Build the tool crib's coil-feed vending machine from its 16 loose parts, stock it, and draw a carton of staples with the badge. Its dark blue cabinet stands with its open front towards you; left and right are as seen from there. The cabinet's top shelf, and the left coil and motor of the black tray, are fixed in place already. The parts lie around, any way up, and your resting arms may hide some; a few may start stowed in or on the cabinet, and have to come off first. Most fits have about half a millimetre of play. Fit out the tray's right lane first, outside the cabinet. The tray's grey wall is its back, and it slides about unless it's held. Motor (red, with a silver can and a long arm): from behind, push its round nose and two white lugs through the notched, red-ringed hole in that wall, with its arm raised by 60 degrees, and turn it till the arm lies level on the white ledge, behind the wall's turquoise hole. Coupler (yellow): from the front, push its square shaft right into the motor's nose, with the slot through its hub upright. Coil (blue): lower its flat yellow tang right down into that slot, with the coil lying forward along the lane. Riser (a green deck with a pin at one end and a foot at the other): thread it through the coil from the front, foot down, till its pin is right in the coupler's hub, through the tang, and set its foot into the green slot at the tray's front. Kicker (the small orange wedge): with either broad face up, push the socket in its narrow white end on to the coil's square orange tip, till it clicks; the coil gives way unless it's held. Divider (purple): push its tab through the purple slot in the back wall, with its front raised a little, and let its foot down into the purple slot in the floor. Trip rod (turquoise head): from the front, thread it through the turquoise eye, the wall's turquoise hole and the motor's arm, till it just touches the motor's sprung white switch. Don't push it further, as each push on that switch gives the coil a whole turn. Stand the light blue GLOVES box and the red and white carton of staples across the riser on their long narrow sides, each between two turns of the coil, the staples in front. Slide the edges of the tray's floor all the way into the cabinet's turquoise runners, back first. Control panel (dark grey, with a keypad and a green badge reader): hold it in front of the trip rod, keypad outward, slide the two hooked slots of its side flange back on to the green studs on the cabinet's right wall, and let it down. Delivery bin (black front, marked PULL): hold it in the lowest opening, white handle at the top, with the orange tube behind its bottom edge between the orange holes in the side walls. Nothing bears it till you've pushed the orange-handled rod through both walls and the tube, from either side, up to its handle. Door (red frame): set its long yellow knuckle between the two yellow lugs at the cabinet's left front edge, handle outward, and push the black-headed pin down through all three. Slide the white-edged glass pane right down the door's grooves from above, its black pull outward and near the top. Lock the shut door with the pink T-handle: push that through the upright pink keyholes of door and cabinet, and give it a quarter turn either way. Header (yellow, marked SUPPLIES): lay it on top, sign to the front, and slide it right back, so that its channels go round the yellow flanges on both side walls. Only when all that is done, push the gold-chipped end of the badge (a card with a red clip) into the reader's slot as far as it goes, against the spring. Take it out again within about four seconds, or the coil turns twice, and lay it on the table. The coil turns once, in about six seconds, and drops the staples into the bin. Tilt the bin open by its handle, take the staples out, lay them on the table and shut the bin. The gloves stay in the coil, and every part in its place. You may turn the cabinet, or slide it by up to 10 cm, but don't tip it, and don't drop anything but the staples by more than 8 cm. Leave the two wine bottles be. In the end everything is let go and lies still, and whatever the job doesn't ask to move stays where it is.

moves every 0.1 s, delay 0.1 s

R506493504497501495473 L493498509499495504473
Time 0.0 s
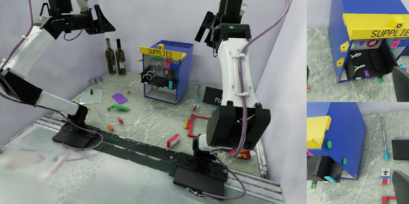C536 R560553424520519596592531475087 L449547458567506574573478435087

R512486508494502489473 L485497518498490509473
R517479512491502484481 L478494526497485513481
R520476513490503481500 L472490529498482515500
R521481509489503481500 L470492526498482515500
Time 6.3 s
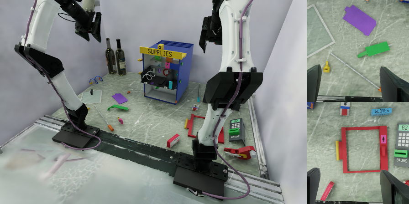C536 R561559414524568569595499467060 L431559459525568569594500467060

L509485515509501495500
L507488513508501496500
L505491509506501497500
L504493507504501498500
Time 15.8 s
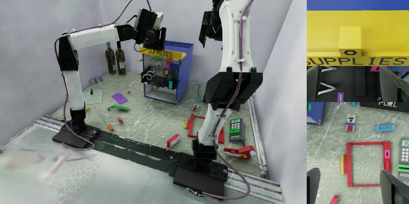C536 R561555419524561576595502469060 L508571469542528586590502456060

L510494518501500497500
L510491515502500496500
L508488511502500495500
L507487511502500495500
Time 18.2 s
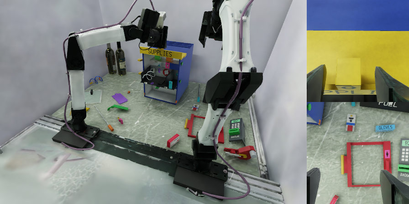C536 R561555419524561576595502469060 L512571478542526587590500456037

L501501499500500500476
L501500499500500500477
L501501499500500500477
hold
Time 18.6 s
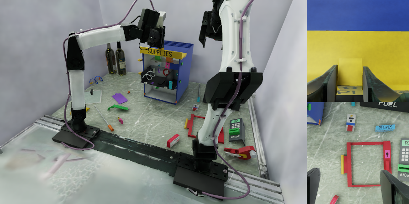C536 R561555419524561576595502469060 L512571478542526587590501456024

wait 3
L499501495
L497501490
L494500487
L491501484
L489501480499503500490
L487501477499505501490
L485500472498505503490
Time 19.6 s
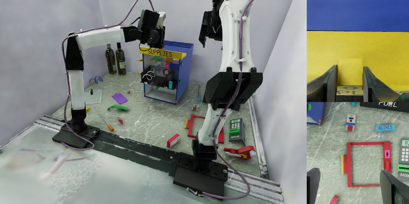C536 R561555419524561576595502469060 L512571477542524588590500457024

L484500468498505506490
L486499472498503505490
L488499476499503503490
L488499476500504502490
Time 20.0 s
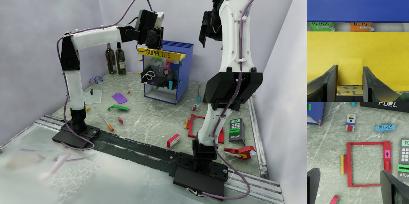C536 R561555419524561576595502469060 L510570473542525587590501456024

L487499476500505500490
L489499477500506500490
L491498480500505499490
L493498484501505500490
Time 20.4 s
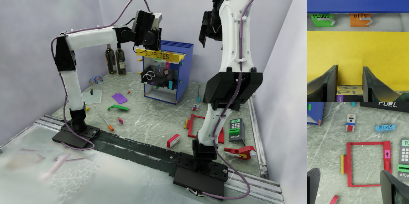C536 R561555419524561576595502469060 L507571468544525586589501455024

L495498487501504500490
L496498488500504500490
L497497489500503500490
L497497489500503500490
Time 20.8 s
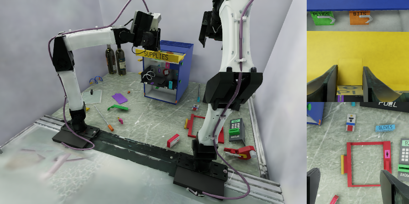C536 R561555419524561576595502469060 L507571467545524586589501454024

L497498489500503500490
L497498490500503500490
L498498492500503500490
L499498496
L501498498
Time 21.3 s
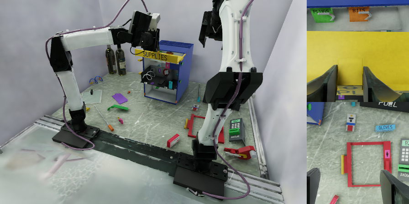C536 R561555419524561576595502469060 L505570465546524586588502453024

L501498499
L501499499
L501499499
L501499499
L501499499
L501499499
L502499499
L502499499
L502499499
L502499499
L502499499
L502499499
L502499500
hold
L501499499
L501499499
L500499494499498499490
L498499488499496499490
L496493485499495499490
L495488482499495499490
L493478482499496499490
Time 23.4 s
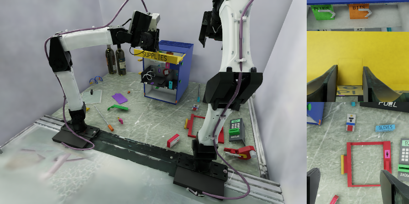C536 R561555419524561576595502469060 L505570462545525586588503453024

L493470482499496497490
L490476505500493494490
L481493537500486496490
L478510551500484500490
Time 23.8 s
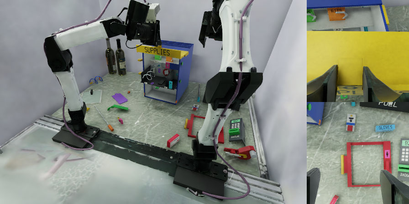C536 R561555419524561576595502469060 L507560453554523581584496445024

L476513559501483498490
L478511557502484496490
L477508559503485494490
L477500550504486494490
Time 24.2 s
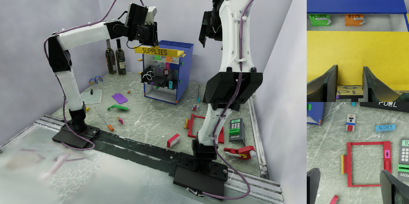C536 R561555419524561576595502469060 L504565466549524584587493451024

L474496549506486493490
L471495549506486493490
L466496555507485493490
L468495550506485494490
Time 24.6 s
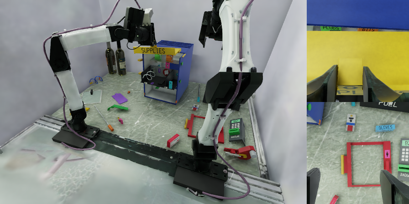C536 R561555419524561576595502469060 L501567477547520586588489455024

L467496548507486495490
L466496546507487495490
L460498551508486494490
L462497545507486495490
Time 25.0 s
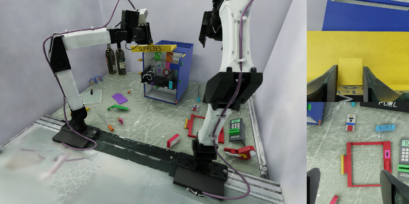C536 R561555419524561576595502469060 L495568488544515589590486458024

L460496543507486495490
L460494541508487495490
L454495546509486495490
L456495541508486496490
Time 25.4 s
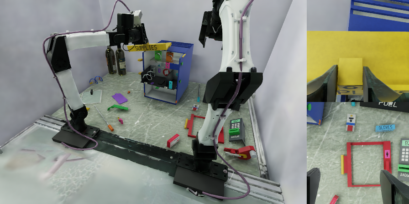C536 R561555419524561576595502469060 L489569498541510591591485461024

L454495539508486496490
L454494536509487496490
L448496539510486496490
L452495534509486497490
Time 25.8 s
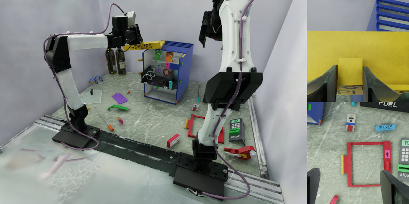C536 R561555419524561576595502469060 L480571507537505593592484464024

L454500533508487497490
L457505532508488498490
L453513537507488499490
L458511532506487500490
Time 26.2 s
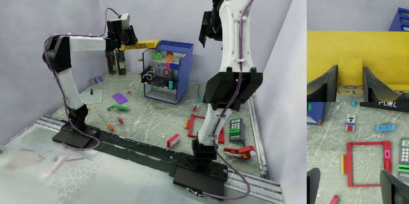C536 R561555419524561576595502469060 L472573514534499594593484466024

L465522531503488502490
L474535530500490504490
L476549533498492505490
L475551532496490506490
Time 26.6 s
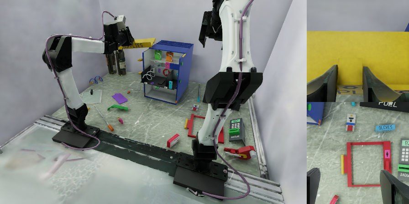C536 R561555419524561576595502469060 L467573519533492594593485466024

L473564532493490509490
L473563527490488510490
L473562525489488511490
L470575527486487513490
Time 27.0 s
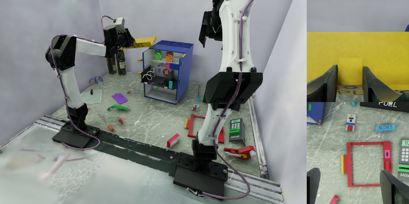C536 R561555419524561576595502469060 L467574521537484592591484461024

L470574526485487514490
L470574525485486514490
L470573524483485514490
L470572523483485515490
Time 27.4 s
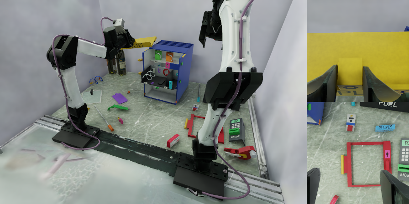C536 R561555419524561576595502469060 L467575522538481590590484459024

L470572523482485515490
L470572523482485515490
L471569521483485514490
L471574521484487515475
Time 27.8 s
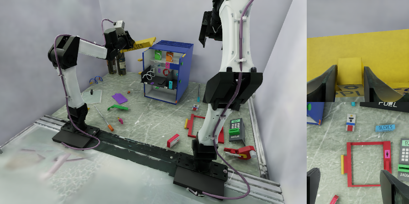C536 R561555419524561576595502469060 L466579524537484591591485460026

L474563517486488513474
L472569518487489513473
L475569516488492511473
L481544512496495505490
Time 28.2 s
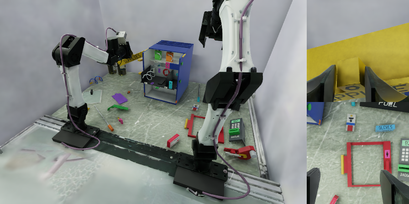C536 R561555419524561576595502469060 L461602529533504594594494467028

L487510510503496499490
L488500510507497496490
L489498510508498495490
L488506511508499495490
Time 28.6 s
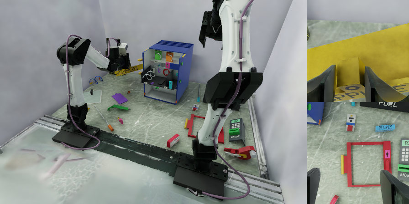C536 R561555419524561576595502469060 L457619529532517593595499468028

L489501511508498495490
L489502509508498495490
L489500508508499495490
L488503508509499495490
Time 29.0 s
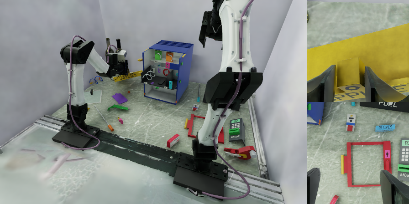C536 R561555419524561576595502469060 L453632529533521592594501466028

L488498509509498495490
L489499508508498496490
L489498506507498496475
L488501505506497496475
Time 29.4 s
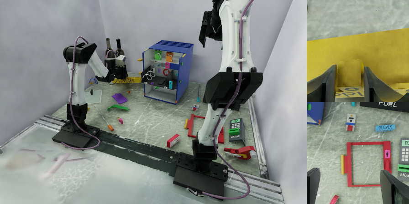C536 R561555419524561576595502469060 L451639528536521591593503463026

L487504505504497496475
L489502506503496495490
L491500507503495495490
L493499507503495495490
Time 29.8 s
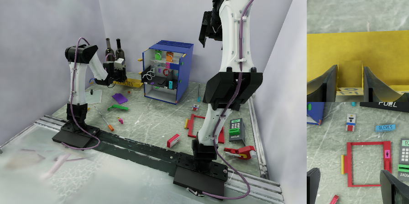C536 R561555419524561576595502469060 L449644528538521590592504460025

L494498508504494495490
L494497508504494494490
L494499508503494494490
L493502507502494495490
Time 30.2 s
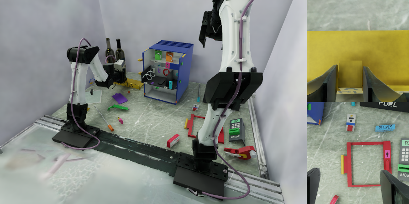C536 R561555419524561576595502469060 L449645528539518590592504460024

L493504506501494495490
L493504505500494496490
L493504504499494496490
L492504504498494497490
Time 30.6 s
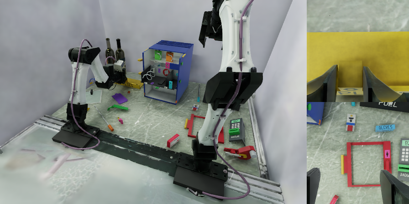C536 R561555419524561576595502469060 L449645529539515591592504460024

L492504504498494497490
L492504504497494497490
L493504504497494497490
L493504503498495497490
L494504503498495497490
L494504503497495497490
